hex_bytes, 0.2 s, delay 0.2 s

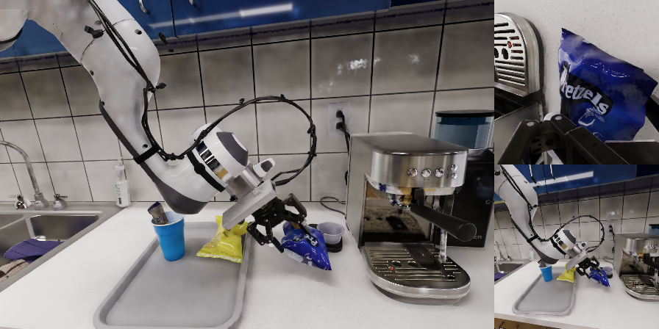R 93 336 516, 60 80 -10, -79 61 13, 74. Camera 414, -2 25 97, 100 7 0

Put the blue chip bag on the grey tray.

800800800800800800265
